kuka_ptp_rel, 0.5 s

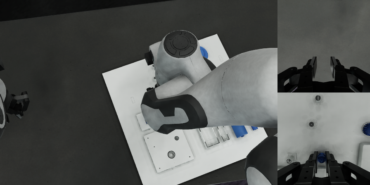R joints 12 19 4 -140 -3 160 -37, 463 -115 31, 1 0 -100, 18 -98 0, 13. L joints 14 -10 -9 -148 -2 139 -48, 430 290 181, 0 0 -100, 18 -98 0, 26. Camera 157 26 1007, 31 -6 -95, -18 -98 0

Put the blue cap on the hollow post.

R: PTP_REL {A1 0.15, A2 -0.12, A3 -0.18, A4 -0.29, A5 -0.22, A6 0.35, A7 0.18}
R: GRIP(0.0)
L: GRIP(26.2)
